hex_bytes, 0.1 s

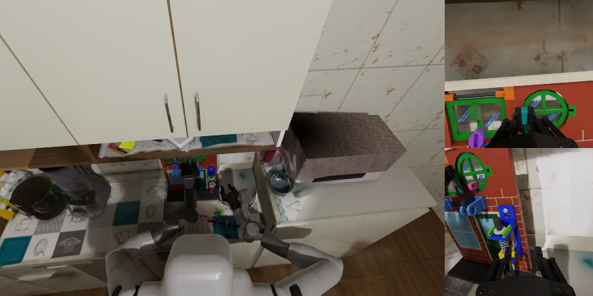R 39 1022 582, -41 4 91, 90 16 40, 34. L -137 901 652, -6 -27 96, 100 0 7, 10. Camera 1231, 2 77 63, 100 -2 0

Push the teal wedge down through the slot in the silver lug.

8008008008008008008837E58007F8800800800FFF
